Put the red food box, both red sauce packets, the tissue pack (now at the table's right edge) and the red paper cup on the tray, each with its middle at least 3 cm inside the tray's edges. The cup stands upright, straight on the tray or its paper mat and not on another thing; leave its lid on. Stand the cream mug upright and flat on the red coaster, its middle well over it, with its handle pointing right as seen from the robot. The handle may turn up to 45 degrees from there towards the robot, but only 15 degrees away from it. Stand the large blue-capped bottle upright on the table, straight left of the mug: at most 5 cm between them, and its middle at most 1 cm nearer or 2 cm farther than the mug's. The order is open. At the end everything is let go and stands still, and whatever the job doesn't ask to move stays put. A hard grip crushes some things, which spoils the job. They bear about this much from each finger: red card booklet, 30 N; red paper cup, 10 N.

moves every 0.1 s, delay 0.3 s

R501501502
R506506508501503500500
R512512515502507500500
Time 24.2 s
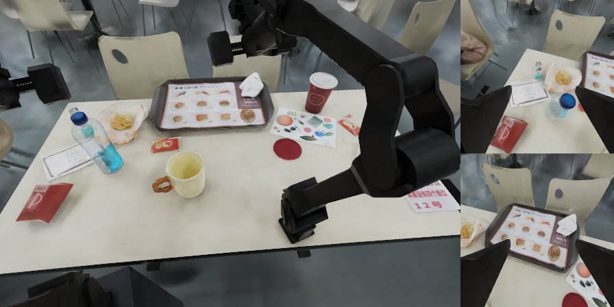C551 R507573384471566570593502537086 L399574342472565571592499538087

R518518522503510499500
R524523526503513499500
R531527528504515499500
R537531527505517499500
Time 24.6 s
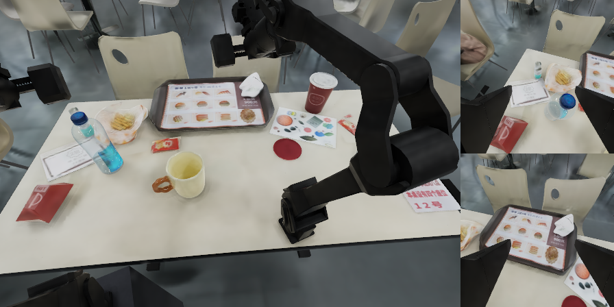C551 R510576388475564572595502531086 L399574342472565571592499538086

R543533525506519499500
R548536520506520499500
R550536514506520499500
R552534508506520499500
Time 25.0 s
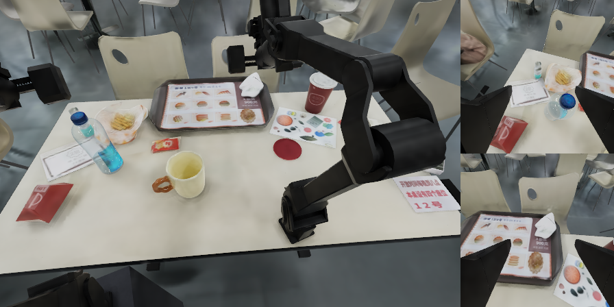C551 R523587398492560580599499510086 L399574342472565571592499538086

R551533501506520500500
R550531495506519499500
R546528490506518499500
R542524486505516499500
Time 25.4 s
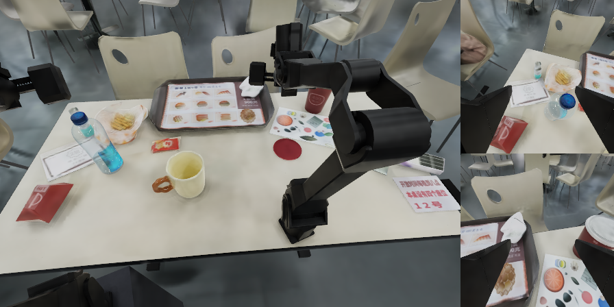C551 R543601403516553583598498482086 L399574342472565571593499538086

R535519484504514499500
R528515485504512499500
R520511488503509499500
R512507493502505500500
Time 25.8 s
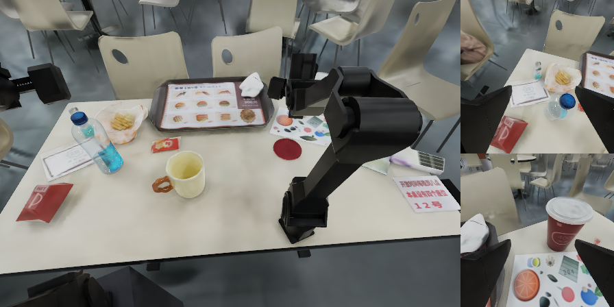C551 R563613397539546580590499457086 L399574342472565571593499538086

R505503497
hold
hold
hold
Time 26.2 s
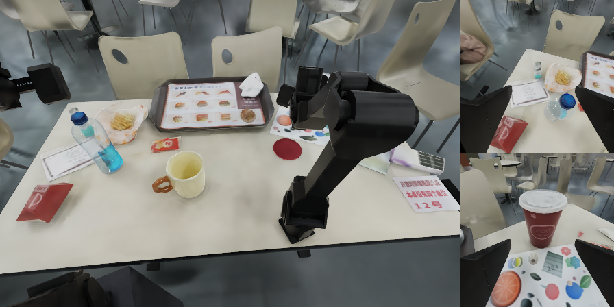C551 R568615394546543578586500450086 L399574342472565571593499538086

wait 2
R502502505
R505505508
R507506510
R507507510
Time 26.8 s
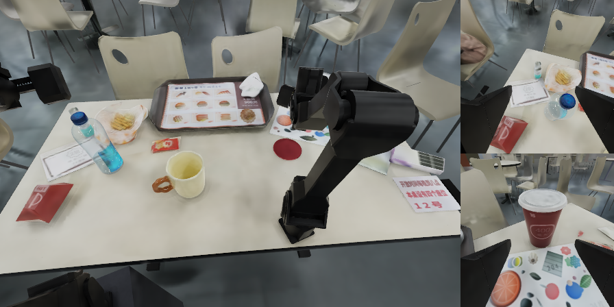C551 R568616394545543578586500450086 L399574342472565571593499538086

R508506511
R508506511
R507506511
R507506511
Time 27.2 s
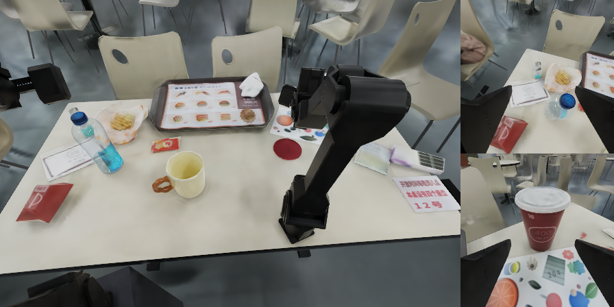C551 R571618398546543578586500449086 L399574342472565571593499538086

R507504512
R507503512
R507503512
R507503512
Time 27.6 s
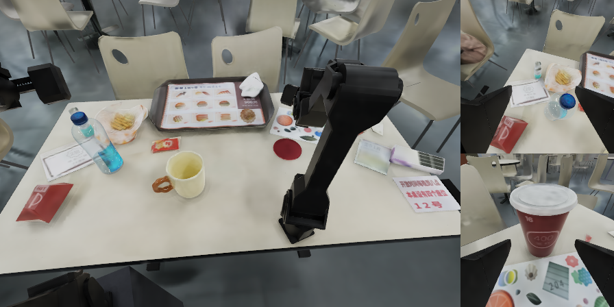C551 R574621402545543578586500449086 L399574342472565571593499538086

R506504512
R506504512
R507503512
R507503512
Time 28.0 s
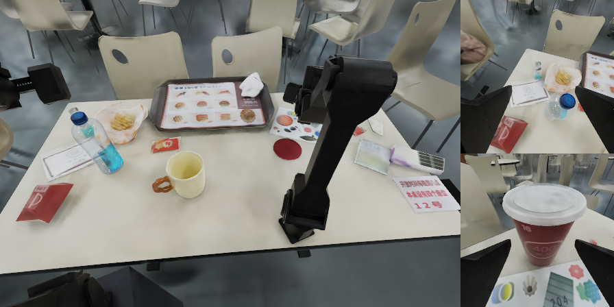C551 R577622407545543578586500449086 L399574342472565571593499538086

R505502510500500499495
R505502506500501499495
R502502503500500500495
R500501502500500500496
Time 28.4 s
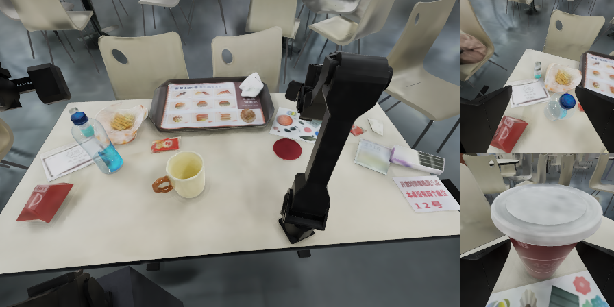C551 R580624412546543578586500449085 L399574342472565571593499538086

R500500501500500500495
R501499500500500500496
R501500499500500500495
R501500500500500500495
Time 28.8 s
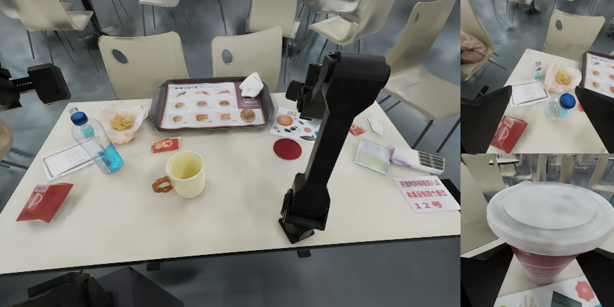C551 R580624413546543578586500449073 L399574342472565571593499538086

R499499500500500500495
R499499500500500500495
R501500500500500500495
R500500500500500500508
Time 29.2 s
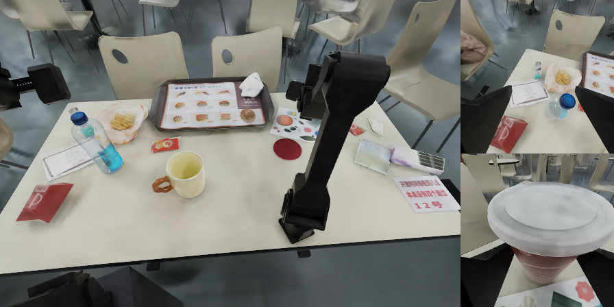C551 R580624413546543578586500449072 L399574342472565571593499538086

R499498501
R500497500
R501492499
R500486500
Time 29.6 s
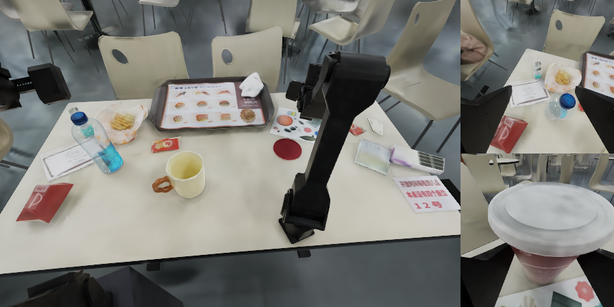C551 R580624413546543578586500449072 L399574342472565571593499538086

R500485500
R500485500
R501486499
R500486500
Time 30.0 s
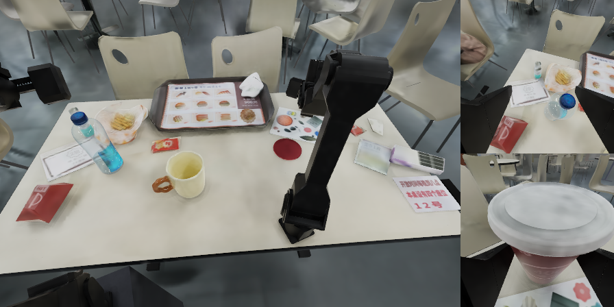C551 R580621413546543578586500449072 L399574342472565571593499538086

R500486500
R501484500
R500486499
R500485500
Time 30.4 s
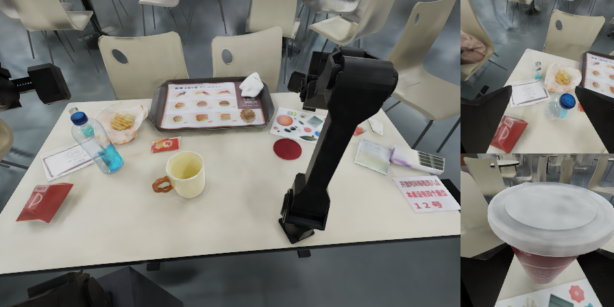C551 R580615413546543578586500449072 L399574342472565571593499538086

R500486500
R500486500
R501492500
R500496500
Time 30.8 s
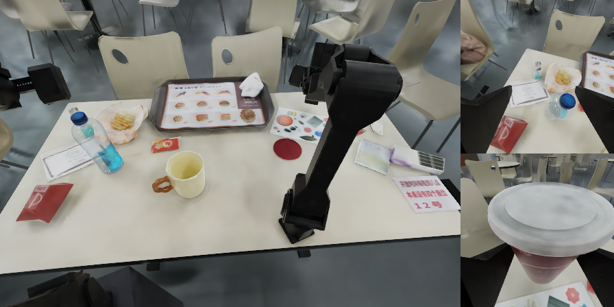C551 R580610413546543578586500449072 L399574342472565571593499538086

hold
hold
hold
R492500506500497500500
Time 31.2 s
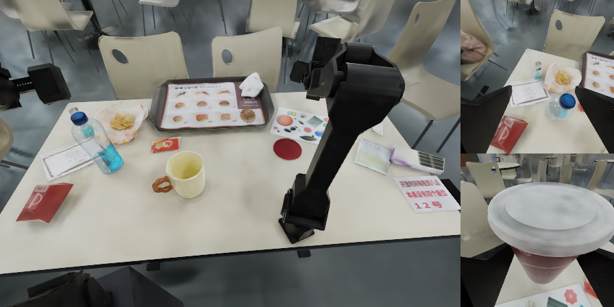C551 R580607413546543578586500449072 L399574342472565571593499538086

R466498523500489500500
R430497543500478500500
R396498553500468500500
R369499550500463500500
R353500538500461500500
R349502521500461500500
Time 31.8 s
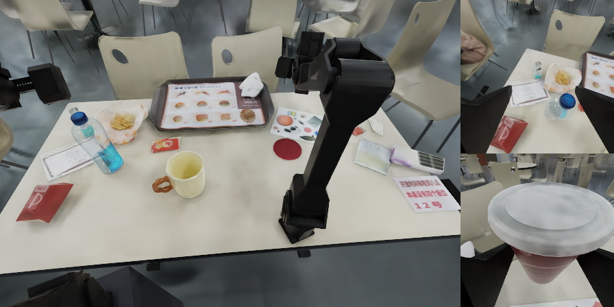C551 R562606424530543585595500467072 L399574342472565571593499538086

R362503504501465500500
R390503493500472500500
R432503491500483500500
R473500496500493500500
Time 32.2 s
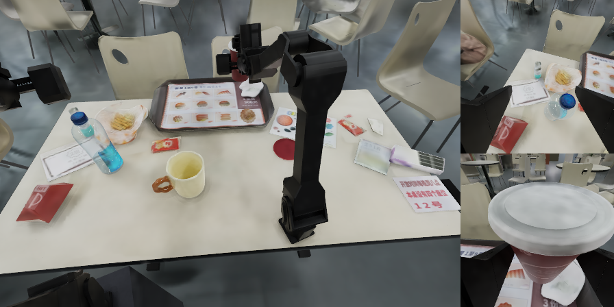C551 R504607438481543588598500520072 L399574342472565571593499538086

R496501500
hold
hold
hold
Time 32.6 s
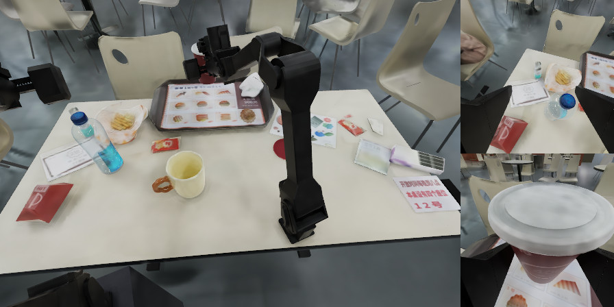C551 R480608436463543582591500541072 L399574342472565571593499538086

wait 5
R499504500
R501510501
R500513500
R500514499
R501512500
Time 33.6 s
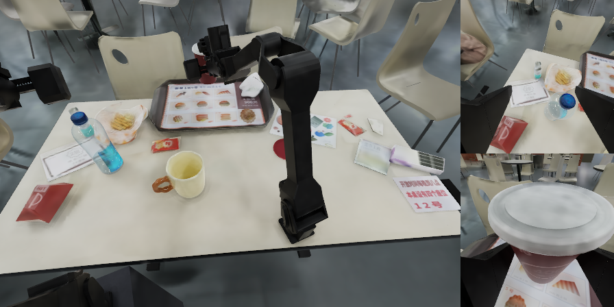C551 R481610436463543583591500540072 L399574342472565571593499538086

R500513500
R500513500
R500512500
R500513500
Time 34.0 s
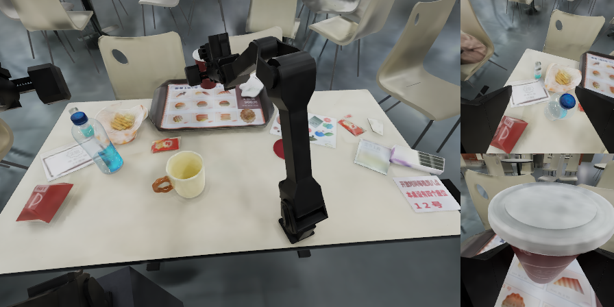C551 R481614436463543583591500540072 L399574342472565571593499538086

R500513500
R500511499
R500510499
R499507500
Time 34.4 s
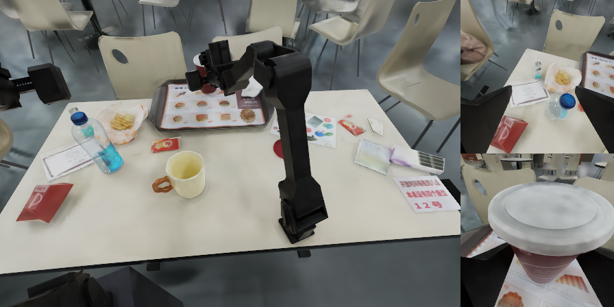C551 R481619436463543583591500540072 L399574342472565571593499538086

R500505500
R500502500500500500514
R500501499500500500514
R500500499500500500508
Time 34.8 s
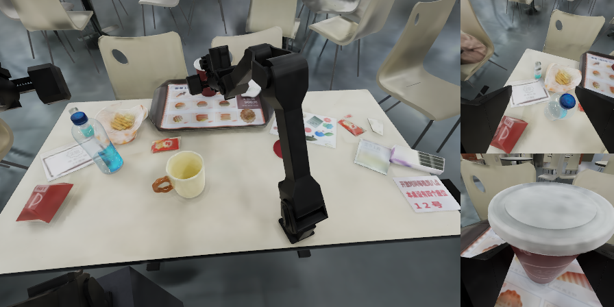C551 R481622436464543582591500540072 L399574342472565571593499538086

hold
hold
hold
R502498494
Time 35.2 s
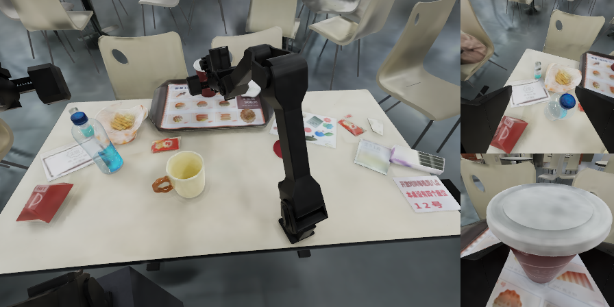C551 R481623436464543583592500540085 L399574342472565571593499538086

R505496490
R505495487
R505495487
R506496488
R505495488
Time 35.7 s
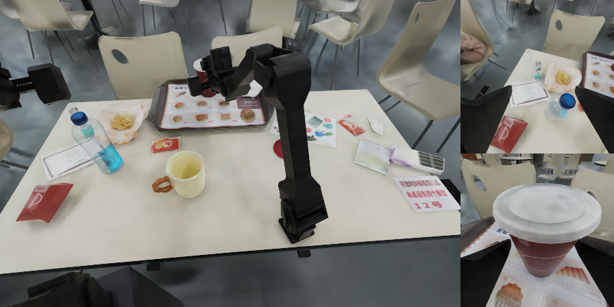C551 R482622433464543582592500540085 L399574342472565571593499538086

R504493488
R504490489
R505490490
R505490490
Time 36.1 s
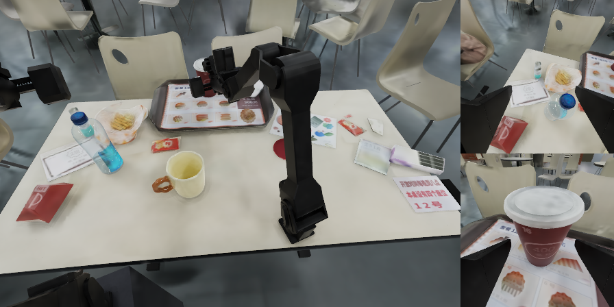C551 R484619429464543583592500540085 L399574342472565571593499538086

R504491490
R504491490
R504490490
R504490489
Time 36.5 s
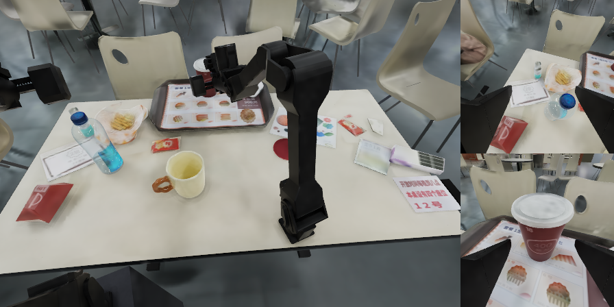C551 R485615425464543583592500540085 L399574342472565571593499538086

R504491489
R505490490
R504490490
R504490490
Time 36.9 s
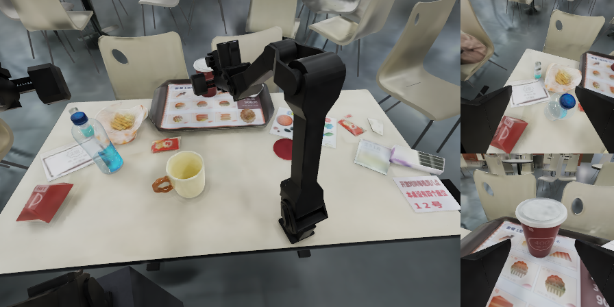C551 R487611421464543583592500540085 L399574342472565571593499538086

R504490490
R504491490
R503494494
R501499498
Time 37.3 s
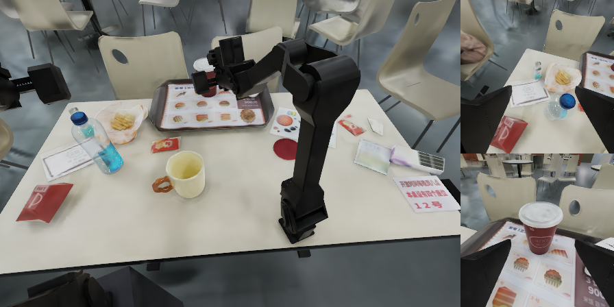C551 R489607417463543583591500540085 L399574342472565571593499538086

hold
hold
hold
hold
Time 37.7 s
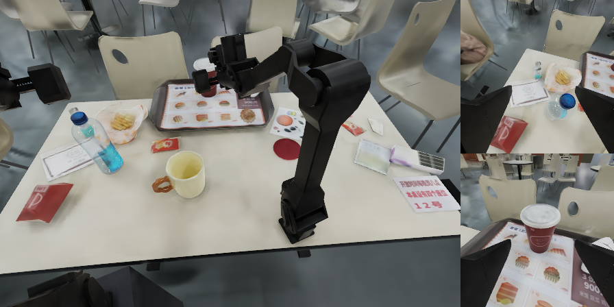C551 R490605415463543583591500540085 L399574342472565571593499538086

R498501500499499499500
R493504498498497497500
R487507497497495494500
R481512495495492491500
R476515493494489488500
R472519489492486486500
R468520485491484484500
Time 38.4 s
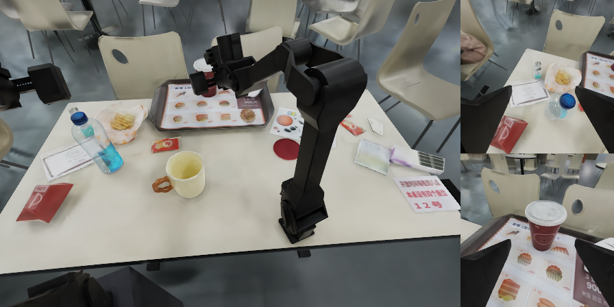C551 R486607414462548580589496545085 L399574342472565571593499538086

R467520481491482483500
R466520477491479482500
R466521471491477482500
R469518468491477482500
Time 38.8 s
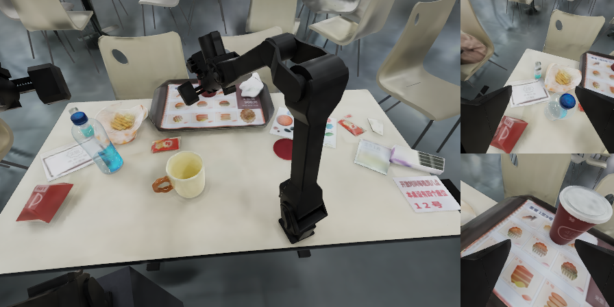C551 R475614409459564565577486562085 L399574342472565571593499538086

R470517465490476482500
R474516463490475483500
R477513461491475484500
R481511460491476485500
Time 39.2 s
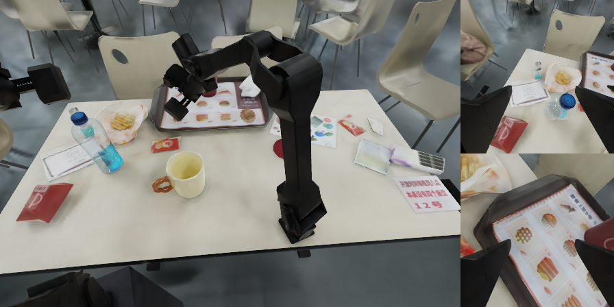C551 R460623396461583539545480587085 L399574342472565571593499538086

R485508461491477486500
R489507464491478488500
R492506467492481489500
R493503470494483491500
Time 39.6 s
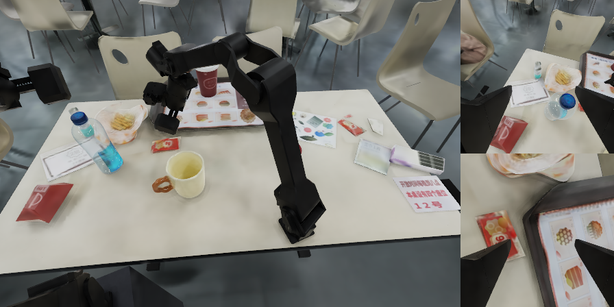C551 R453627382469593518514486598085 L399574342472565571593499538086

R495501476495487493500
R498500483496490495500
R499501490497494497500
R499501496499497499500
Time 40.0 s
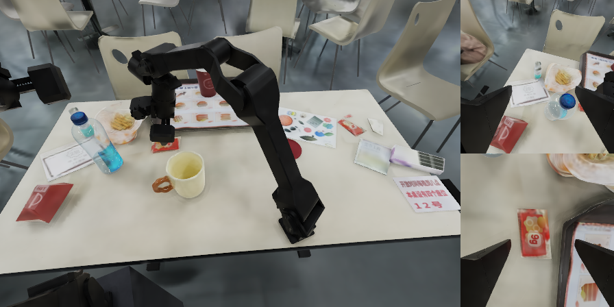C551 R449629368481598500485497599085 L399574342472565571593499538086

hold
hold
hold
hold
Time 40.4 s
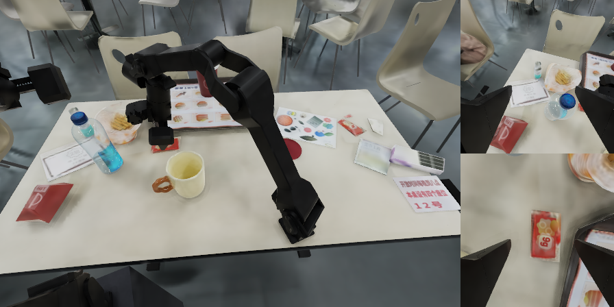C551 R449629366483598496480500598085 L399574342472565571593499538086

R500505501500501500495
R500511501499501500495
R499512501500501500490
R499512501500500500490
R499512501500500500495
R500513500
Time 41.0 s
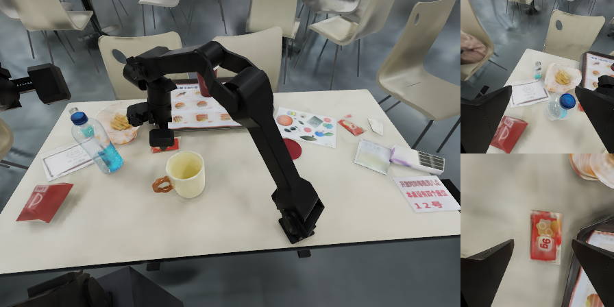C551 R449632366483598496480500598077 L399574342472565571593499538086

R500511500500500500496
R499509500
R499506500
R500505500
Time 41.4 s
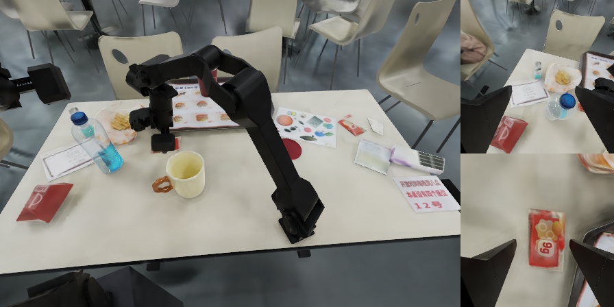C551 R449636366483598496480500598070 L399574342472565571593499538086

R500502500500500500490
R500500500500501500495
R500500500500500500490
R499499500500500500490
